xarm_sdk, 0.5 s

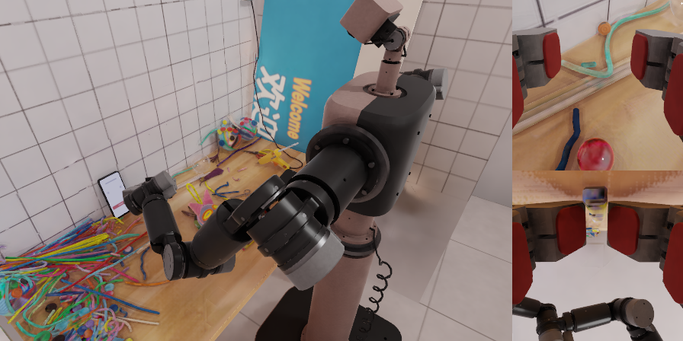R 273 74 18, 8 95 -30, -100 9 1, 13. L 700 125 56, 61 -62 -49, -71 -70 0, 66. Camera -169 702 788, 49 -67 -56, -81 -59 0
right.set_servo_cartesian([273.1, 73.8, 17.6, 178.5, 72.4, -96.3])
right.set_gripper_position(103)
left.set_servo_cartesian([699.8, 124.7, 56.3, 179.9, -60.8, -45.2])
left.set_gripper_position(529)

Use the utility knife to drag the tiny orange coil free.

right.set_servo_cartesian([275.1, 72.2, 28.7, 178.4, 72.5, -96.5])
right.set_gripper_position(98)
left.set_servo_cartesian([699.9, 124.7, 56.3, 180.0, -60.7, -45.3])
left.set_gripper_position(527)
